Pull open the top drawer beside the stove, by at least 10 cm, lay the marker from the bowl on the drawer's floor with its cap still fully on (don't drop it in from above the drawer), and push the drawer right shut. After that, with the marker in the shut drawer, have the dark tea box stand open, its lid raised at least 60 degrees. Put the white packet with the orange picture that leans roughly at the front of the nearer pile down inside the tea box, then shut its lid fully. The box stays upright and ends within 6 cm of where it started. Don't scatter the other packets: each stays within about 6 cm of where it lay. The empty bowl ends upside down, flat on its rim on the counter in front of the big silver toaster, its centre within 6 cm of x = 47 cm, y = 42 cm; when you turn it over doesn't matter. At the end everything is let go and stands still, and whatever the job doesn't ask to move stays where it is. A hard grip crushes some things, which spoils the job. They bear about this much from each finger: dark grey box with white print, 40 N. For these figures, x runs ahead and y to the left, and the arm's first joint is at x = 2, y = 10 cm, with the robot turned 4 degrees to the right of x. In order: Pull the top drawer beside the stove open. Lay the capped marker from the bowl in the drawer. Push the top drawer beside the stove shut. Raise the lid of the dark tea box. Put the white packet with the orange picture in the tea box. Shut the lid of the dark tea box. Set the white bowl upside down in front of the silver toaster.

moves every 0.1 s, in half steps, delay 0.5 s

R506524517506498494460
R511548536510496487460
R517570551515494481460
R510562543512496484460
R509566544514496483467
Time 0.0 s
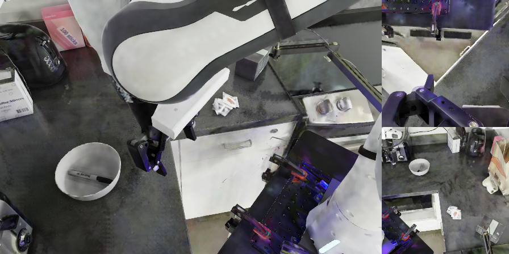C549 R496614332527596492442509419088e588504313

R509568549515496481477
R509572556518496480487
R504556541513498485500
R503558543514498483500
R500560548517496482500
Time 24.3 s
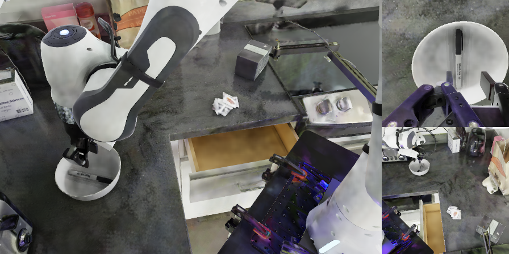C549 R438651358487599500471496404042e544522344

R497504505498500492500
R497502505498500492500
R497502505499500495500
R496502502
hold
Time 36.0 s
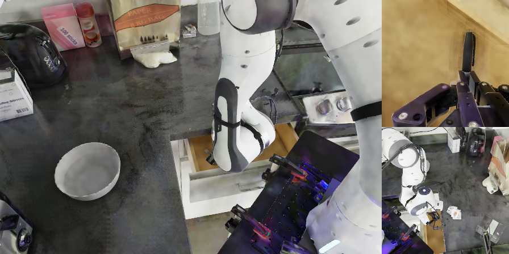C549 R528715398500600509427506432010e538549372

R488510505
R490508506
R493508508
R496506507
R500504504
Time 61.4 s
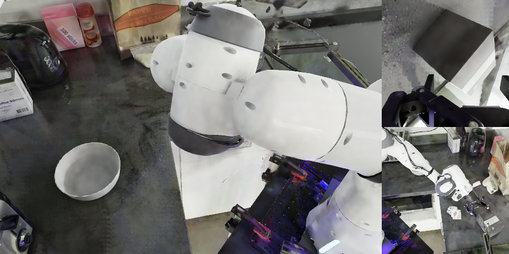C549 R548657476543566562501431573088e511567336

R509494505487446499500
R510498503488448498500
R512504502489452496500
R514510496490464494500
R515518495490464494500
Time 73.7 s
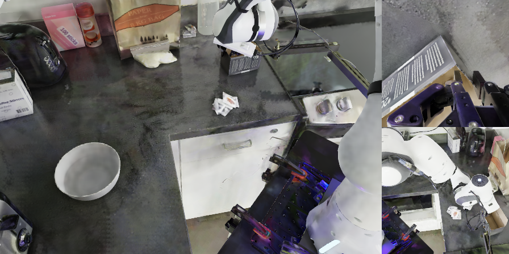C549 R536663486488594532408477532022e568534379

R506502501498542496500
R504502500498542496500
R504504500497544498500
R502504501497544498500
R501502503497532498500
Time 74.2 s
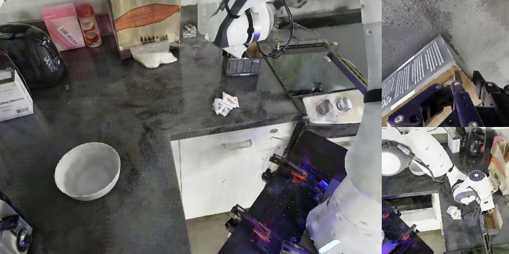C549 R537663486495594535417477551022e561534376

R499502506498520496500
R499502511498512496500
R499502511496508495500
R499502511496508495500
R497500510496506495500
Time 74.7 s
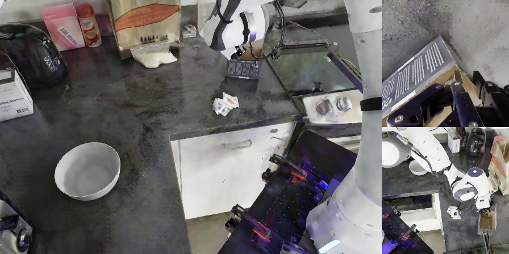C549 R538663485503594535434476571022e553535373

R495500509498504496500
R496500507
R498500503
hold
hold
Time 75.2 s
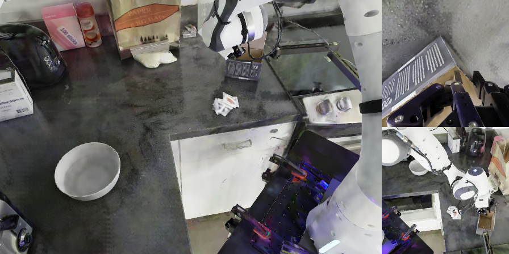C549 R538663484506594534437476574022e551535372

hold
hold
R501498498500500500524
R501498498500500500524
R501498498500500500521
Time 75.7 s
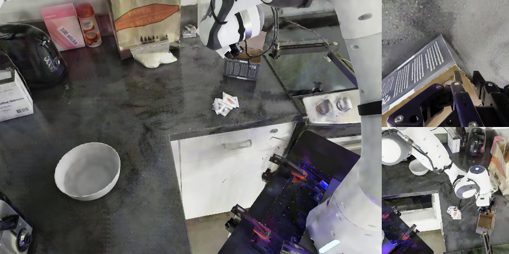C549 R538663486508594533439478576022e549537372

R501498498500500500512
hold
hold
hold
hold
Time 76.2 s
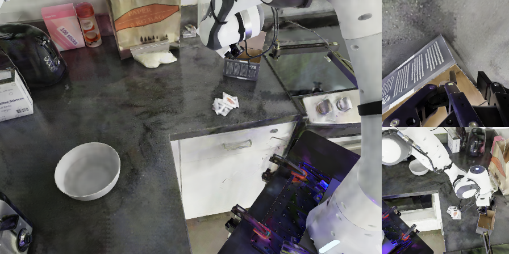C549 R538663486508594533438478576039e549537372

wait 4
R499468486
R496436475
R494430458494484499528
R492434440487468499528
R496456434480456498524
R499474433479448497515
R499484437479444497506
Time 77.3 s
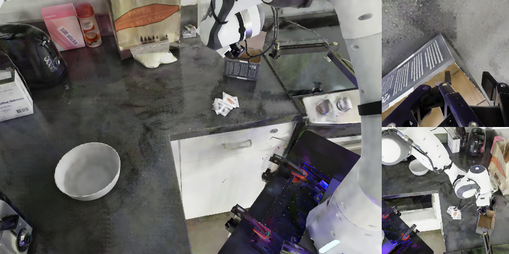C549 R538663486508594534438478576046e549537372

R497488441479444497500
R496490442480442498500
R495490444480442498500
R494490446482442499500
R496490447482442499500
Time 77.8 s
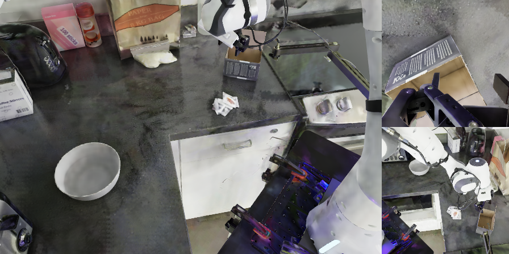C549 R537652479505596527425486564074e556527366

R494492450485442498500
R494492450485442498500
R493494452487440499500
R493496455488440500500
R494496458490440501500
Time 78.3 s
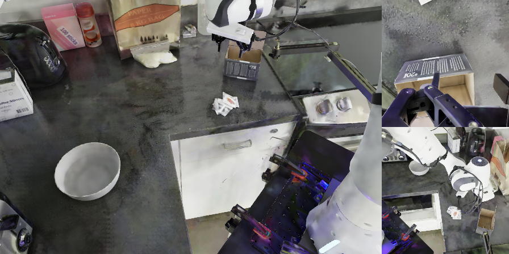C549 R537651471501599517409494540074e562523365

R496496459490440501500
R495498460490440501500
R495498460492440502500
R494498462495440501500
R494500462495440501500
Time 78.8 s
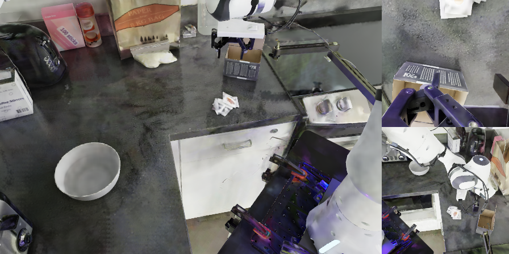C549 R536650463499600506400499503074e566521364

R491500463495440504500
R491500463495440504500
R494500467495440504500
R494500467497440505500
R493500468497440505500
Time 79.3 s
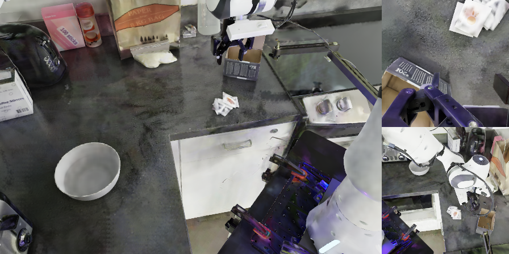C549 R535650456499600500405499468074e568520363

R494502467497440505500
R493502468499442506500
R493502468499442506500
R493500468499440506500
R495500469499440506500
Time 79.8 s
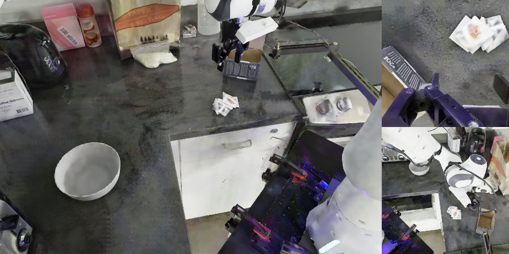C549 R534651451499600496423497437074e569518361

R494500471499444506500
R494500474499448506500
R494498478499456506500
R496498479499458506500
R496498479499458506500
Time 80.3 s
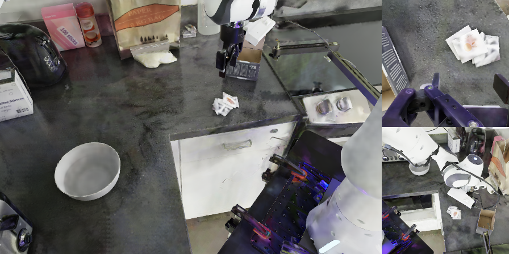C549 R533652446500600494446495416074e570518360

R496498479500460504500
R495498485500470504500
R496496491500482504500
R496496495500488504500
R498496496500492504500
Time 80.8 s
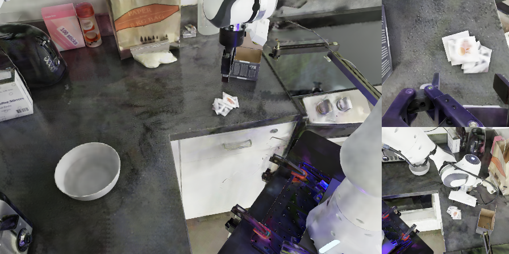C549 R532652442500600492474492404074e571517359

R497496498501494503500
R497496498502494504500
R497496498
hold
hold
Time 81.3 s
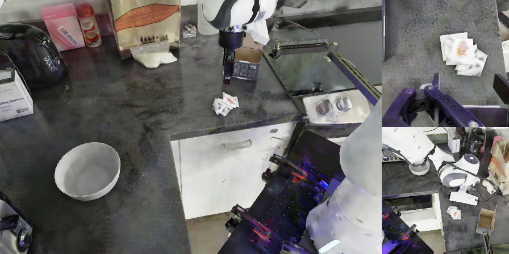C549 R531653439501600491489491401074e571516359

hold
R496502502
R495504504
R495504504
R498502503
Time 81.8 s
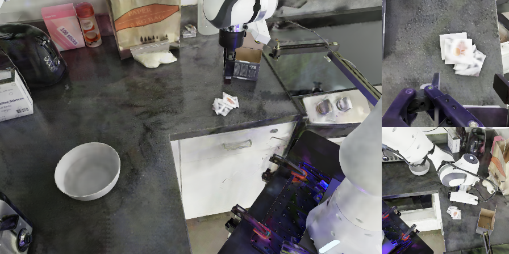C549 R531652439500600491492491401074e572516358

R496502502
hold
hold
hold
hold
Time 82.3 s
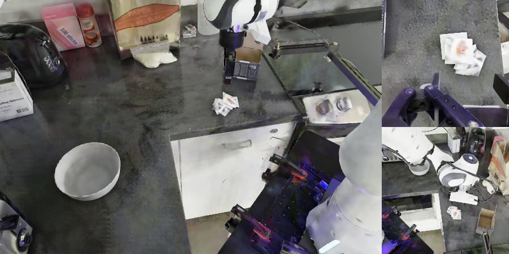C549 R531652439500600492492492401074e572516358

R501532498
R502560497
R503564495
R502572497
R501568498
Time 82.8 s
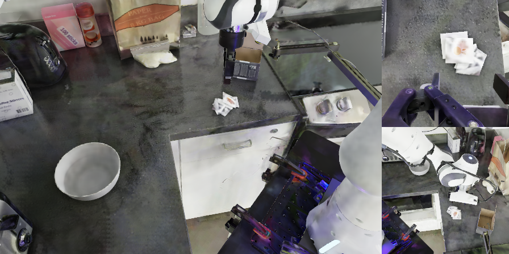C549 R531652439499600492492492401074e572516358

R500562500
R499546502
R499540502
R501534503
R500532504
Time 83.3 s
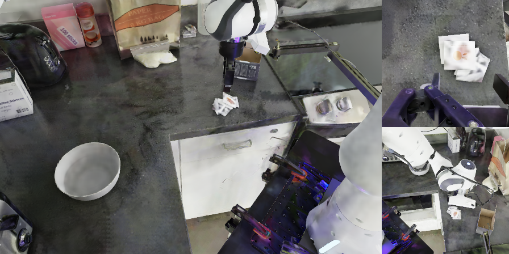C549 R531660438499600492491492401074e571518362

R498530503
R498528503
R498526503
R498526503
R498526503
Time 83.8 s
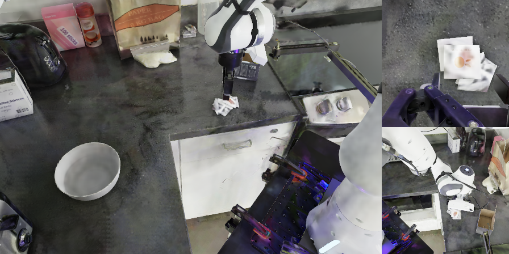C549 R531668437499600492491492401074e569522366

R498520503
R499514506
R499510506
R499508506
R499506506
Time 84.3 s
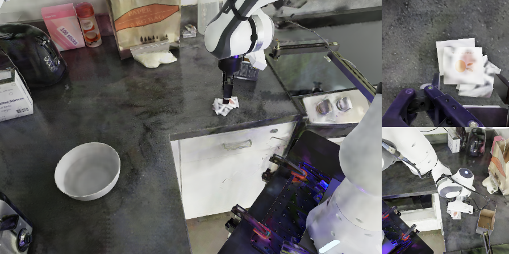C549 R532672437499600492491492401074e569523368

R499506506
R499506506
R498506508
R498504508
R499502506
R502500504
hold
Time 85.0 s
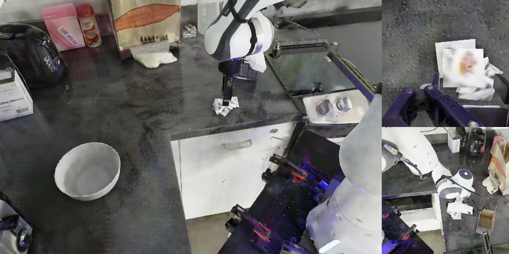C549 R532674436499600492491492401074e568524369

hold
hold
hold
hold
R501498498498500499470
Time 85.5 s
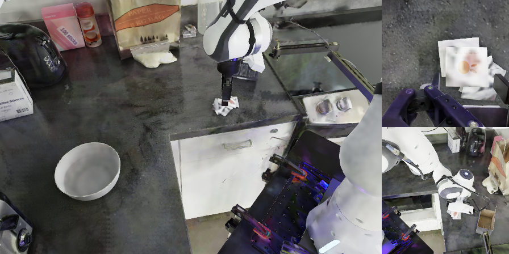C549 R531674437499600492492492401074e568525370

R501498498498500499470
R501498498498500499473
R501498498498500499484
R501500498498500499490
R502500497498500499490
R502500497498500499490
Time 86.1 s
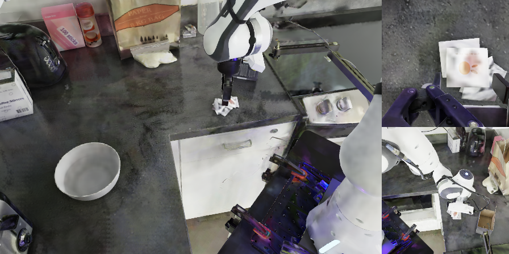C549 R531674437499600492491492401066e568525370

hold
hold
hold
hold
R499470502
R500440504
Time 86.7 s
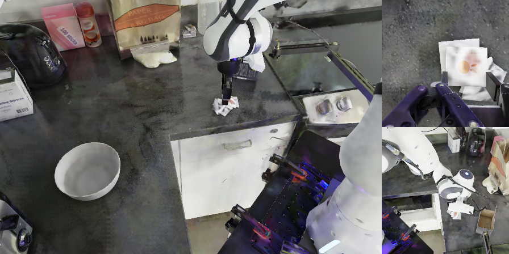C549 R531674437499600492492492401053e568525370

R501398510503504502490
R505364512507508504490
R512370519516522509490
R519390520520534514490
R526426515522544517490
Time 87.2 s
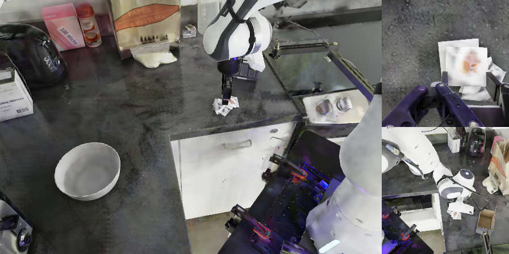C549 R531673437499600491492491401053e568524369

R528452516526548519490
R526468519530550520490
R526472519530550520490
R525472521530550520490
R527470522530550520490
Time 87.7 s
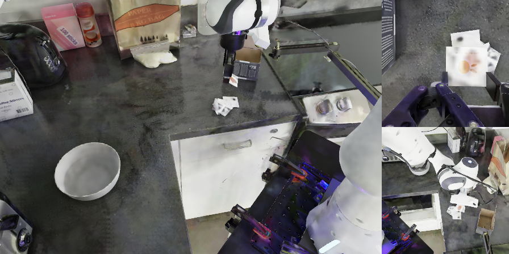C549 R531655443497600497486497401053e572517360

R529468526530552520490
R529470526530552520490
R529472526529552519490
R526474527527554518490
R525478528524554518490
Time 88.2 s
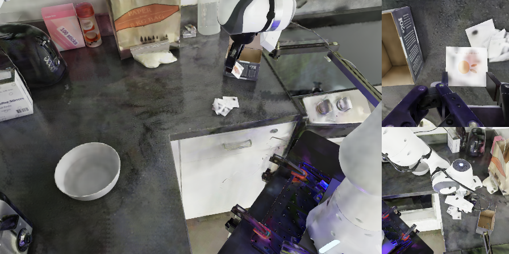C549 R536647450488598517457510410053e575513354

R523482529522554517490
R523490532521554516490
R523496536519554515490
R521504540517554514490
R523508545515556513490
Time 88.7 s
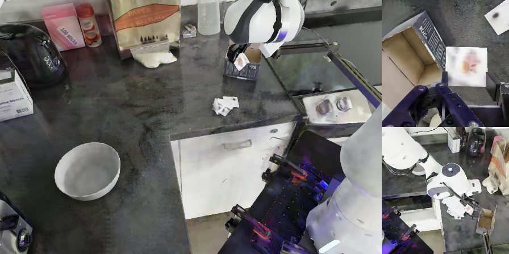C549 R540644457486593535433517428053e575512353

R521510551513558514490
R522512559511558513490
R522516563509558512490
R524520562506558513490
R522524559505554512490
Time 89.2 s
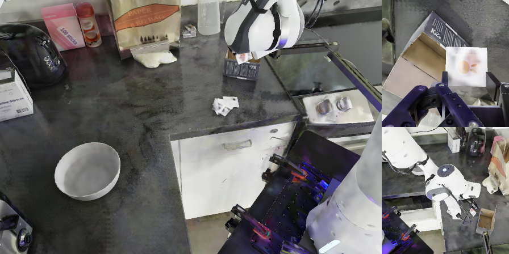C549 R544641463492588547412516456053e569513352

R521524551503548511490
R518522545502542508490
R514516531501530505490
R513514526501526505490
R513512521500524504490
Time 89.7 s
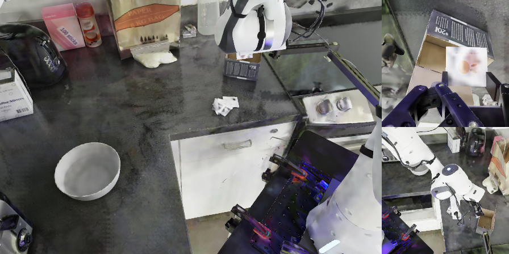C549 R548643472503586552401508492053e555520354

R514512520499524506490
R513512521501524507490
R513512521501524507490
R513514517501522505490
R512512511501516503490
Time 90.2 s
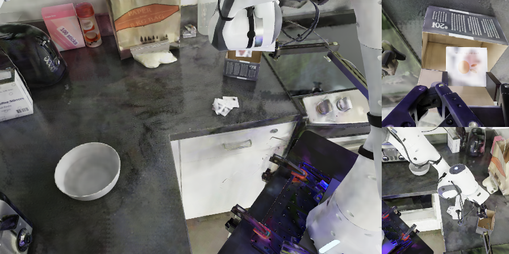C549 R550646478509586551401504512053e547526356

R508510507502512501490
R508508502502508501490
R508506502501506503490
R509506500499506502490
R509504500
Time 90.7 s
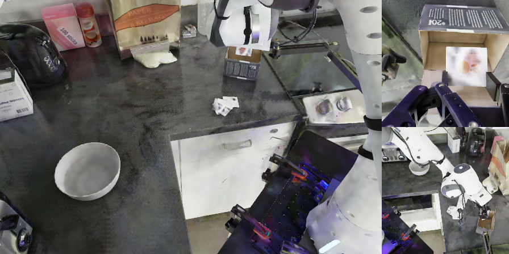C549 R551647481512586549403500524053e544529357

R506504501
hold
hold
hold
hold
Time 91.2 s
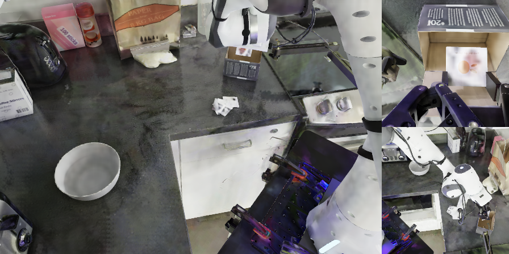C549 R552647482513586549404500526053e542530358

hold
R500524504
R500546512
R503568520
R506580526503498499490
R505572531505496499490
R505564531507496499490
R502552529507494499490
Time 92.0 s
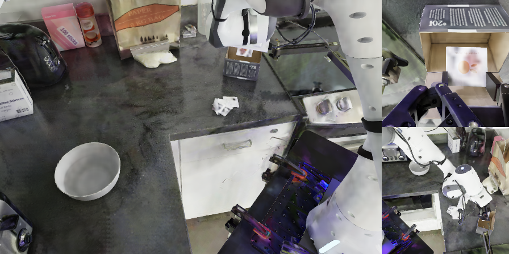C549 R552649482514587548404500528053e541531359

R500542525507494499490
R500524521505494499490
R497510517505494499490
R498502512505494499490
R498500508504494500490
